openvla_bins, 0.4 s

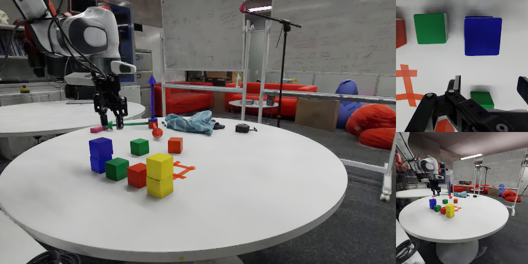R -278 -17 792, 0 96 28, -82 -16 54, 72. Camera 322, 0 -96 -26

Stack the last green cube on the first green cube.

148 132 166 127 129 128 218
